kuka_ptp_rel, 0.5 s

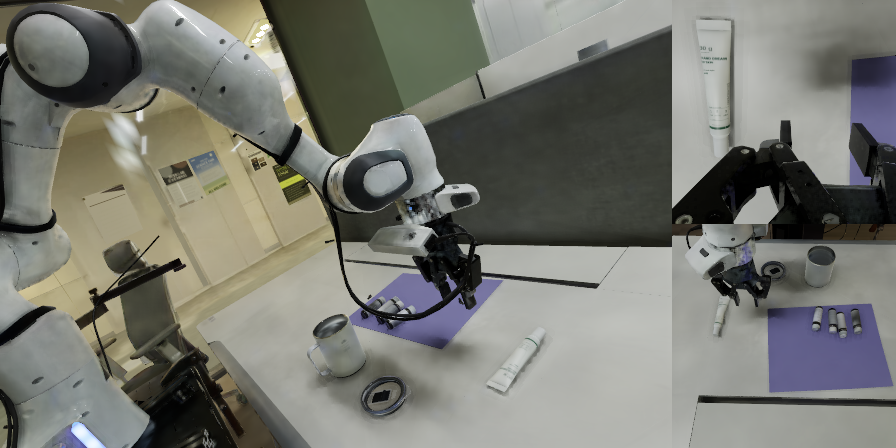R joints -35 46 11 -104 -14 147 -12, 590 -254 98, 1 0 -100, 7 100 0, 49. Camera 169 -671 429, 49 85 -19, 76 -53 -39

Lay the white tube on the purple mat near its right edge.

PTP_REL {A1 -3.38, A2 2.74, A3 -0.13, A4 5.42, A5 0.81, A6 -2.89, A7 -4.24}
GRIP(48.3)
